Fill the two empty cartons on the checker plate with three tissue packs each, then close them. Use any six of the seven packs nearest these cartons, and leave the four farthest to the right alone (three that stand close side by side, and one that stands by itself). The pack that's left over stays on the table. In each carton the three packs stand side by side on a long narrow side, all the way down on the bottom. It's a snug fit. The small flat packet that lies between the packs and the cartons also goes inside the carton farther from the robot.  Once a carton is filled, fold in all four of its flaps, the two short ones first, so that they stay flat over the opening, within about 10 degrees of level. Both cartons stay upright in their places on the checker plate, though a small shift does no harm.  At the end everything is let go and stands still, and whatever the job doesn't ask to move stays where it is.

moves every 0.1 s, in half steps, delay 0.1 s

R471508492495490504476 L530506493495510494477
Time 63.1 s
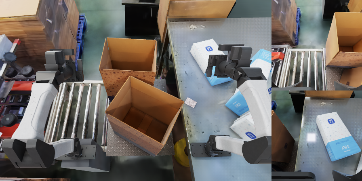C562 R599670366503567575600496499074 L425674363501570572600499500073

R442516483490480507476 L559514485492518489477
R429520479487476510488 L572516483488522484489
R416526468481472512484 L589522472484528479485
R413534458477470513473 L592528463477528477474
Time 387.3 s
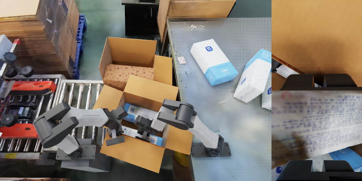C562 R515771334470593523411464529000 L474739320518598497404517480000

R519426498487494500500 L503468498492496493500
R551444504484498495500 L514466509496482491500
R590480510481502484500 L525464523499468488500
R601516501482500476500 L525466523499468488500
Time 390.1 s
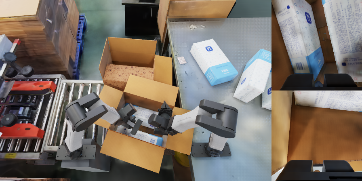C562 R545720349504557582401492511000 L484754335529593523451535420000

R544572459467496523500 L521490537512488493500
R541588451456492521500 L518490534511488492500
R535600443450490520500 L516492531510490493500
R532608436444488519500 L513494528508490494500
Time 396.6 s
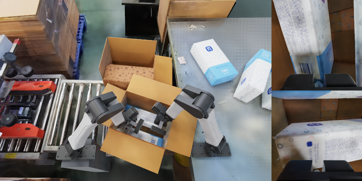C562 R545765346486597521409479536000 L486766346525587543456550425000

R489516506501498502500 L465536441473500508500
R492512499 L465536444474500509500
R493510498 L473530458478500507500
R492510496496498501500 L486524475484502505500
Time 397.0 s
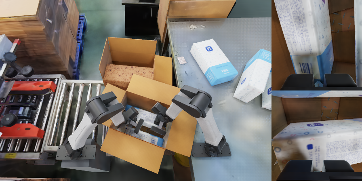C562 R545767347485596522409478536000 L486766346526587543457550425000

R494512495 L493514488488500501500
R492512493 L496508495493502500500
R492512493494496499500 L499506496493502500500
R491512492494496499500 L499498496494502499500
R493512490493496500500 L500490497
R493512490493496500500 L502488496
R493512490493496500500 L503482498497502500500
R493512490494496499500 L506478501
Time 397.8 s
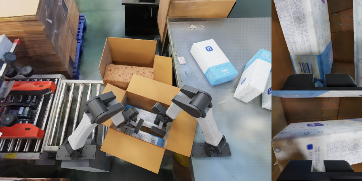C562 R545767347485596522409478536000 L485766345525588541456548424000

R494512492 L508474504499500496500
R494510492 L513470508502500493500
R495510494 L518464514506500491500
R495510494 L524460522509500488500
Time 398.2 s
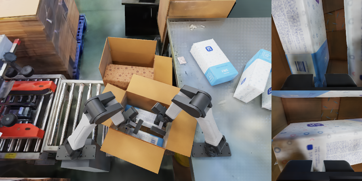C562 R545767347486596522409478536000 L483766343522590538455544422000

R495510494 L529460525512500486500
R495510494 L531462527512500486500
R495510494 L528464527512500486500
R495510494 L528464527512500486500
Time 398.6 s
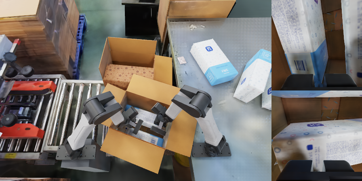C562 R545767347486596522409478536000 L483765343522590537455543422000

R495510494 L528464527512500486500
R495510494 L528468527512500489500
R495510494 L521478521510500490500
R494510492 L516488518508500494500
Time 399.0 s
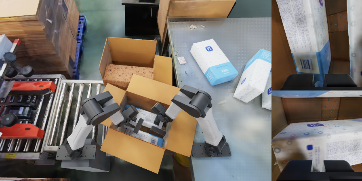C562 R545767347486596522409478536000 L485762344525588539456547423000

R494510492 L512492516506500495500
R495510494 L508494511
R495510494 L506496508
R495510494 L506498505
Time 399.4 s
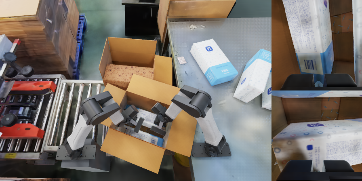C562 R545767347486596522409478536000 L486761345527587541458549424000

R495510494 L505498504
R495510494 L504500502
R495510494
R494508492
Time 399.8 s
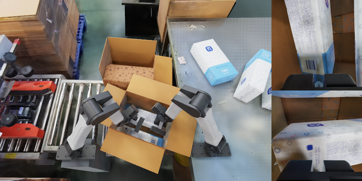C562 R545767347486596522409478536000 L487761346528587541458549424000

R495508494
R495510494
R495508494
R494510492 L508502527508508501500
R493508490497498500500 L518502557517514502500
R493508490 L520504566520514503500
